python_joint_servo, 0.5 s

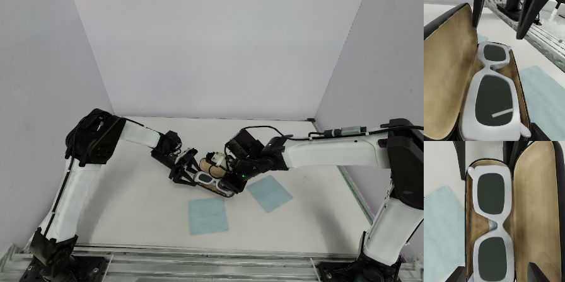R joints 55 101 68 -25 2 -11, 254 -42 106, 32 43 -85, 89 -44 12, 51. L joints -27 135 88 -39 72 76, 303 62 56, -43 -85 -31, -90 40 15, 55. Camera -182 4 656, 76 1 -65, 2 -100 1
right.servo_j([0.966, 1.764, 1.193, -0.443, 0.027, -0.193])
right.gripper.move(0.051)
left.servo_j([-0.475, 2.354, 1.532, -0.674, 1.263, 1.332])
left.gripper.move(0.055)

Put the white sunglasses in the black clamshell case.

right.servo_j([0.812, 1.817, 1.534, -0.802, -0.201, -0.275])
left.servo_j([-0.479, 2.354, 1.535, -0.670, 1.265, 1.335])
left.gripper.move(0.044)
